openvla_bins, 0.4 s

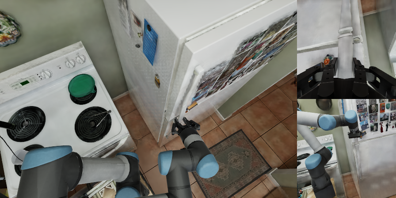R 158 106 792, -14 -43 89, -98 17 -7, 30. Camera 1058, 0 -41 -91

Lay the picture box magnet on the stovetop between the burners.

128 128 128 128 127 128 175
